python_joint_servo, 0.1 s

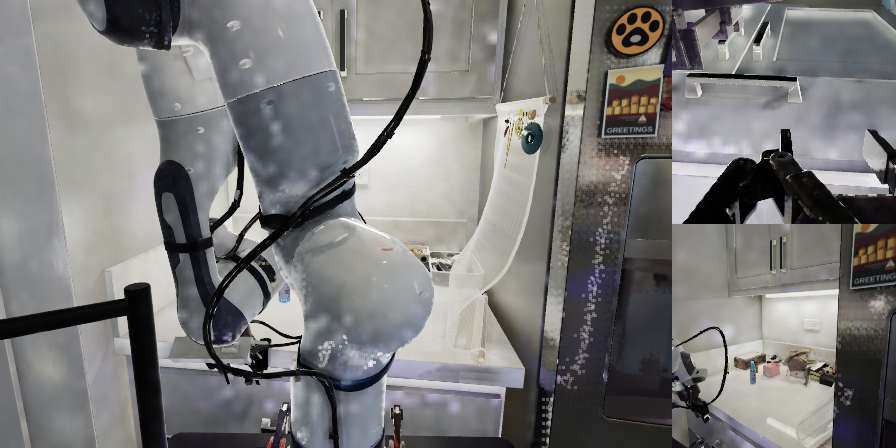R joints -68 -18 111 -171 -18 184 69, 286 186 -46, 27 -11 -96, 13 99 -7, 56. Camera -408 3 414, 98 0 -21, 0 -100 0
arm.servo_j([-1.181, -0.320, 1.930, -2.980, -0.317, 3.215, 1.197])
arm.gripper.move(0.056)

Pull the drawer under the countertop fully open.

arm.servo_j([-1.417, -0.630, 2.264, -2.939, -0.282, 3.463, 1.330])
